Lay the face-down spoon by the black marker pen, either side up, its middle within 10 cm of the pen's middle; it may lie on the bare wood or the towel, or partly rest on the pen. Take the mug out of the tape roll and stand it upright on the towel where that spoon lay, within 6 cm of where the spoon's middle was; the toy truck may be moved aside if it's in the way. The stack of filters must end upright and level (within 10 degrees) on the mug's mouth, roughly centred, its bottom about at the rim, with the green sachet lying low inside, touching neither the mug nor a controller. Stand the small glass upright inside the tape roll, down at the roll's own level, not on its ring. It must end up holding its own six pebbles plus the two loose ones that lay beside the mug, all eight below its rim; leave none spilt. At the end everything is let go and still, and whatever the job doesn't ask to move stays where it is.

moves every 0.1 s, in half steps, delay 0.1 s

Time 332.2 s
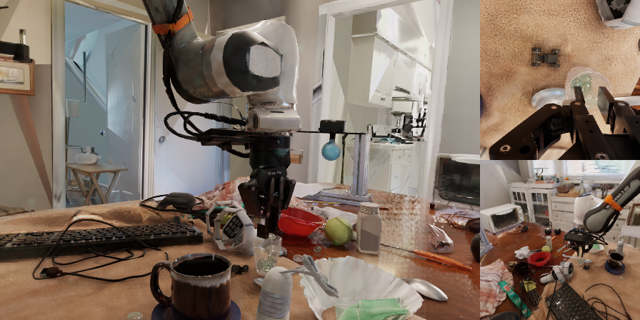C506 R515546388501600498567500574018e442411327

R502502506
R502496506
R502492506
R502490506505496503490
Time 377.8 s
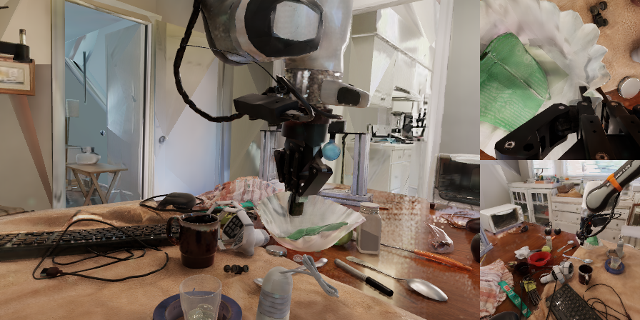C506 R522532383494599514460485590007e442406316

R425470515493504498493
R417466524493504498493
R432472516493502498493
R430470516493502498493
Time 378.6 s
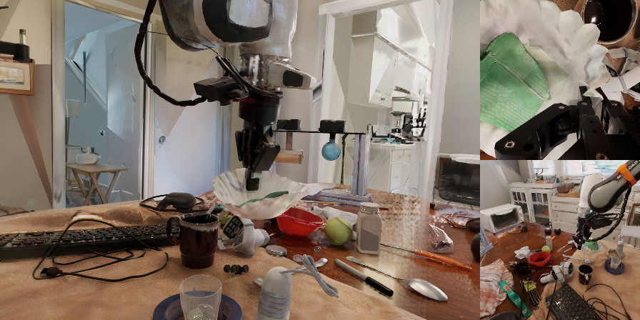C506 R504525396494599514461484591007e433401316

R429470514491502498493
R421468521493502498493
R434474511493502498493
R432474511493504498493
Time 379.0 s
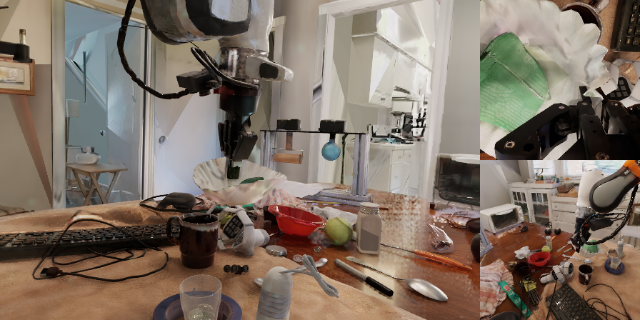C506 R497522402494599515460484591007e429400316

R429474514491504498493
R423474520491504498493
R421498523491502498493
R430522516493502498493
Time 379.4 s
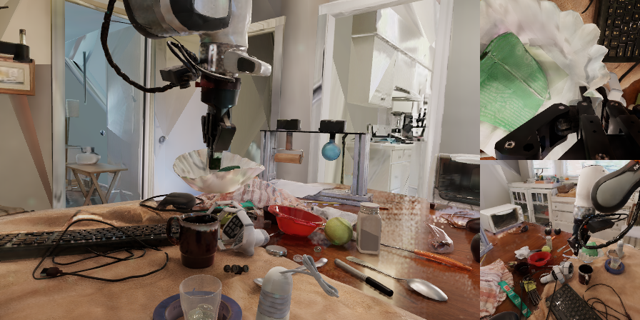C506 R487519408494599515461484591007e426399316

R451530502493502496493
R474542491493504496493
R493548490494504495493
R501552489496504495493
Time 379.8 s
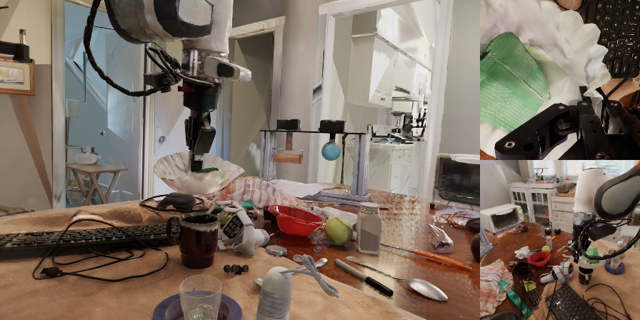C506 R479522411493599513461485591007e425399317

R504550491496504495493
R504542491496504495493
R504534491496502495493
R504528491496502495493
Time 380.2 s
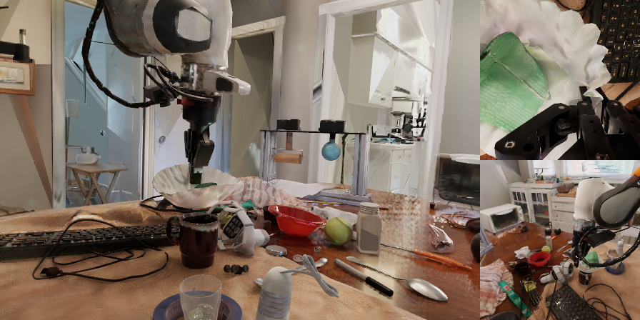C506 R479528411493599513461485591007e427400319

R504526491496502495493
R501526489496502495493
R501528489496502495493
R501524489496502495493
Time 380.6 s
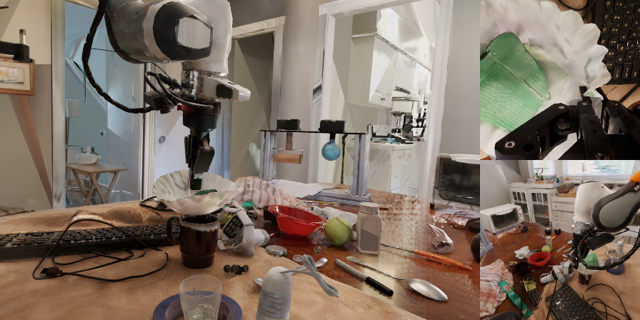C506 R479530411493599513461485591007e428401320

R501518489496502495493
R502512491496502495493
R502508491496502495493
R502506491496502495493
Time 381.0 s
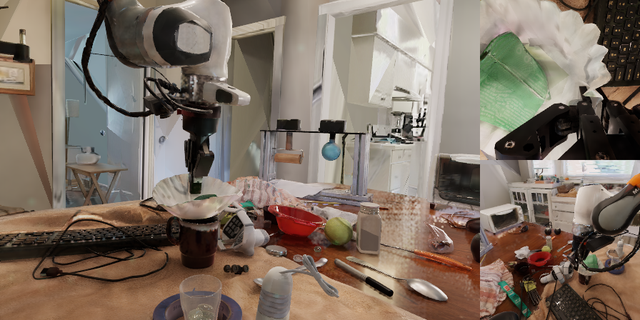C506 R479532411493599513461486591007e428402321

R502506491496502495493
R500504494
R499502496
hold
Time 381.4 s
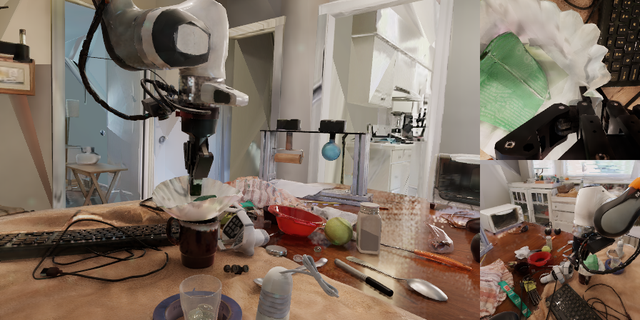C506 R479533410495599511462488591007e428402321

hold
R503498497
R503498497
R501498498
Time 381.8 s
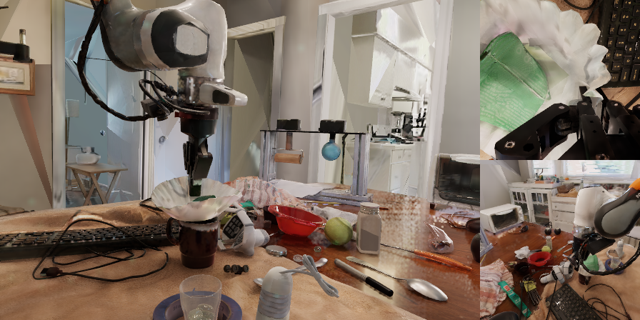C506 R480533410495599511462488592007e428402321

hold
hold
hold
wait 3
R498498501500498500523
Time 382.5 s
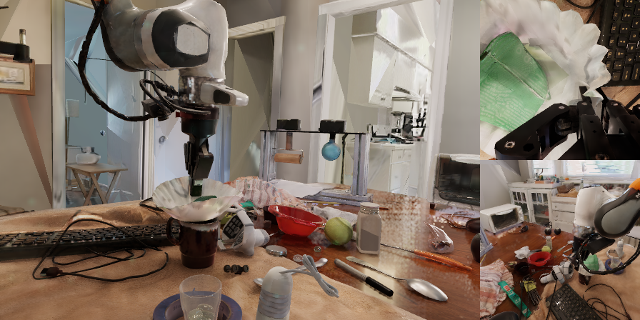C506 R480533410495599511462488592007e428402321

R498498501500498500523
R499498498500500500522
R499498498500500500514
R499498498500500500505
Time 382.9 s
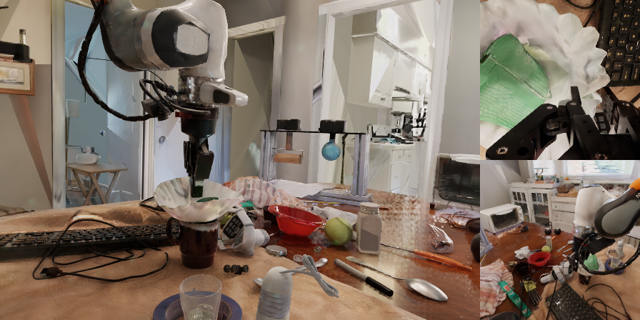C506 R480533410496599511462488592027e428402321

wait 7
R501478498
R503456495
R503434489
R503420482
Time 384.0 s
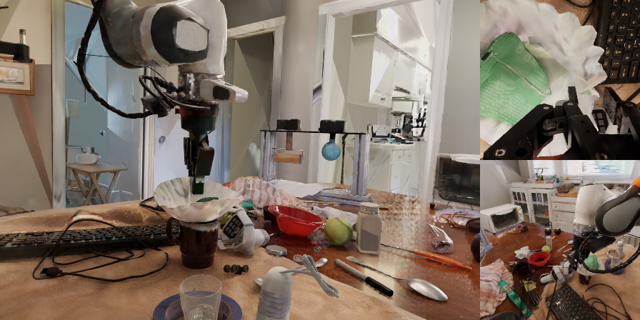C506 R480530410496599512462488592030e427401320

R507416458499500502540
R512416440499500504540
R513432430499500504540
R509444429500500506540
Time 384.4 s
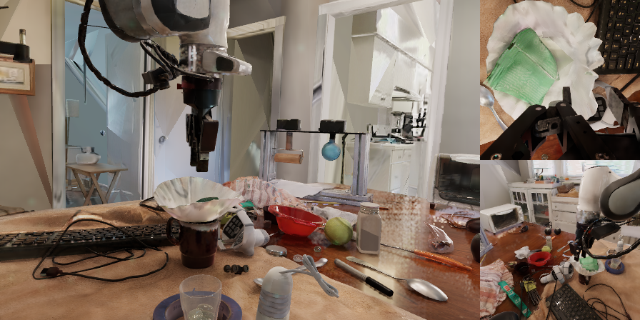C506 R482519405498599511462489592045e422397314

R499466452502500506535
R490482474502498506526
R487494491502498506517
R485500500502500508509
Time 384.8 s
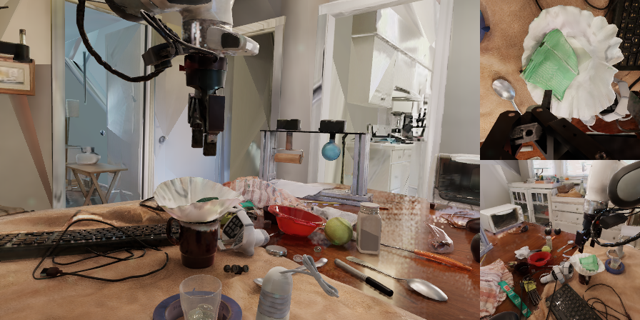C506 R484513397498599511462490592079e417395308

R488502503502500508500
R491500505502500508500
R493500504
R497498503
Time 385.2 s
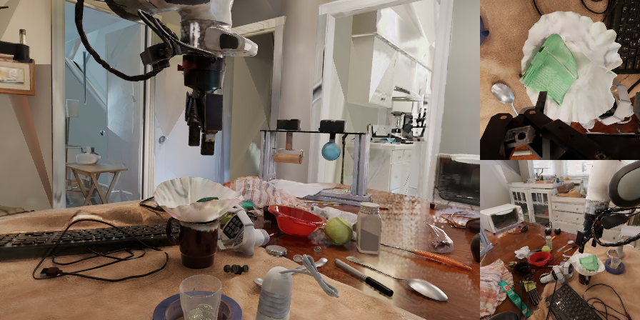C506 R483513397496599511462488592084e417395308

hold
R503498503
R503498503
R505498503
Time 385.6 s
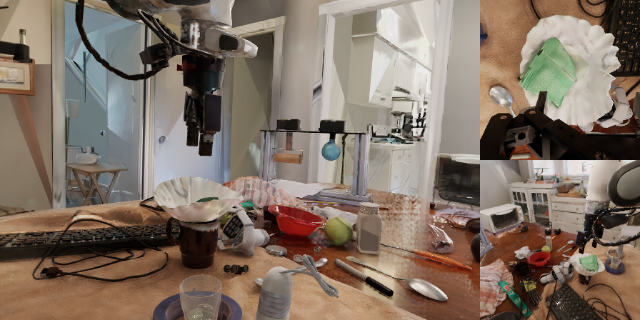C506 R482513397495599511462488592084e417395308

R503498503
R503498503
hold
hold
hold
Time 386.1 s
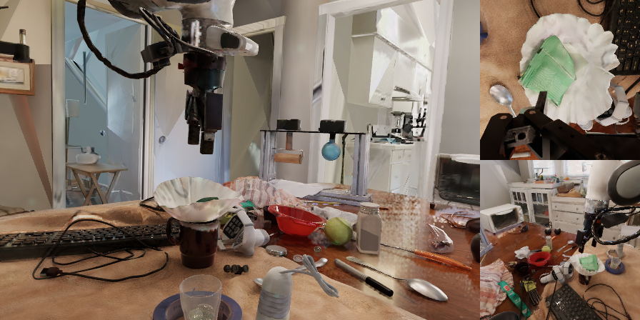C506 R483513397495599512462487592084e417395307

hold
hold
hold
hold
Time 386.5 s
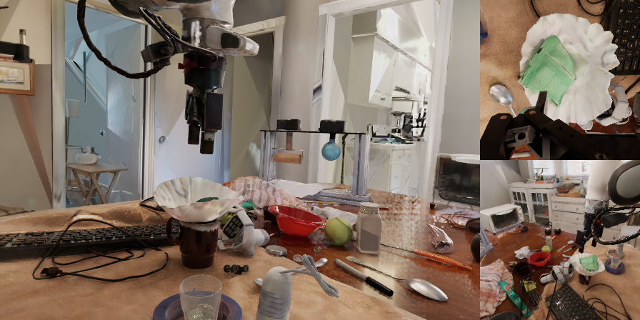C506 R483512397495599512462487592084e417395307

hold
hold
hold
hold
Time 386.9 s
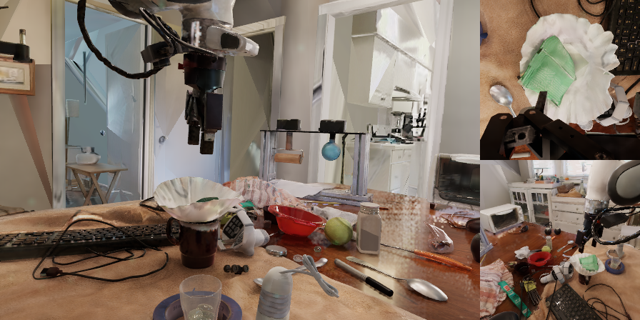C506 R483513397495599511462487592084e417395308

hold
hold
hold
hold
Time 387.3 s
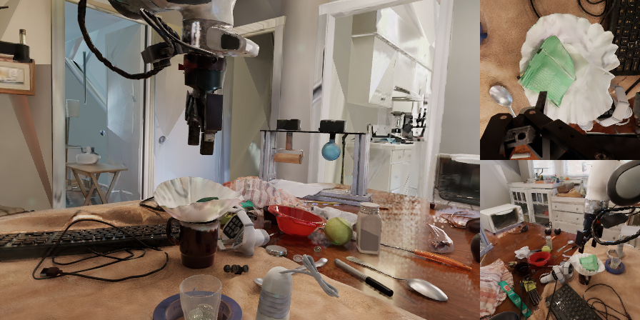C506 R483513397495599511462488592084e417395308

done
